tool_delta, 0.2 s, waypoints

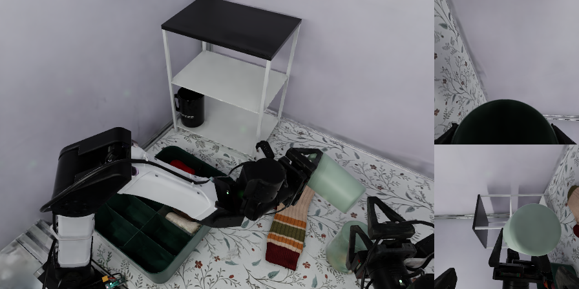R 268 522 298, -5 2 100, 0 100 -2, 94. L 204 554 446, 77 13 63, 14 -99 3, 81. Camera 755, 0 73 68, 100 0 0

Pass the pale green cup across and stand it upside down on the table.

R500500500500500500501 L500535494486499494459
